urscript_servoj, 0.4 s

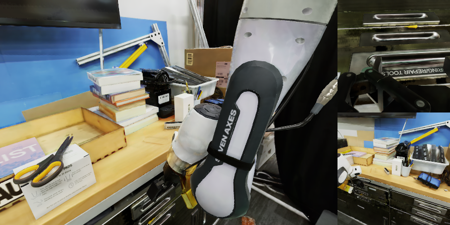R joints 13 23 -1 -147 -13 195 15, 514 151 -107, 38 15 -91, -18 98 9, 84. Camera 162 343 332, 78 -50 -37, -55 -84 -4
servoj([0.2346, 0.4050, -0.0213, -2.5633, -0.2192, 3.4077, 0.2697])
rq_move(1)

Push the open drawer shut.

servoj([0.2459, 0.4603, -0.0375, -2.5062, -0.2182, 3.4497, 0.2570])
rq_move(0)
